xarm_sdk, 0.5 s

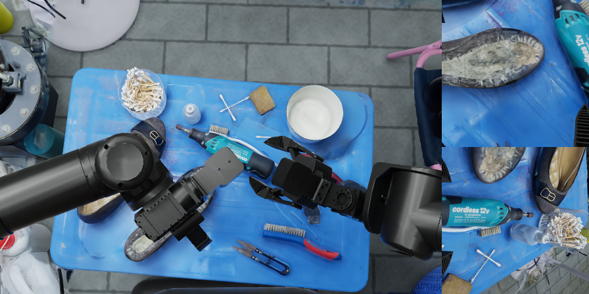R 314 -90 84, 44 57 -69, 87 -47 16, 67. L 223 65 107, 0 0 -100, -82 -58 0, 94. Camera 171 -3 1089, 17 -1 -98, -7 -100 0
right.set_servo_cartesian([313.8, -90.4, 83.9, 166.9, -44.7, 70.8])
right.set_gripper_position(601)
left.set_servo_cartesian([223.4, 65.2, 107.1, 179.9, 0.2, -54.7])
left.set_gripper_position(850)

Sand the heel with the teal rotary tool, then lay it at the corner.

right.set_servo_cartesian([327.5, -56.2, 43.6, 164.5, -48.7, 71.8])
right.set_gripper_position(595)
left.set_servo_cartesian([223.4, 65.2, 107.0, 180.0, 0.2, -54.7])
